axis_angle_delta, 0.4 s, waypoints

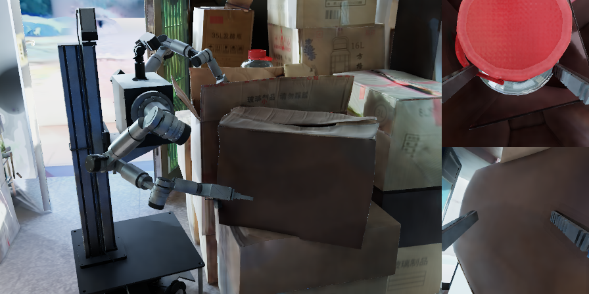R 251 -406 696, 93 0 -37, -14 93 -35, 92. L 516 230 839, 43 -18 -89, -41 -91 -1, 92. Camera -349 -1654 1395, 36 87 -34, 92 -38 0

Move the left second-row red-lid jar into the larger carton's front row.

right position: 0.0 0.0 0.0
left position: 1.5 -0.5 -0.8; rotation: -0.38 0.13 0.92 0.4
